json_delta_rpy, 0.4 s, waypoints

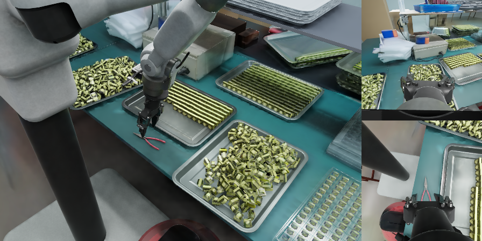R 256 -127 53, -5 20 -98, 98 21 -1, 61. L 292 330 230, 78 -22 -59, -26 -96 1, 89. Camera -222 -745 764, 55 53 -65, 69 -72 0

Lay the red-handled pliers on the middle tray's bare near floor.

{"right": {"position": {"x": -0.2, "y": 14.2, "z": -14.0}, "rotation": {"roll": 0.1, "pitch": -0.6, "yaw": -0.5}, "grip": 0.38}}
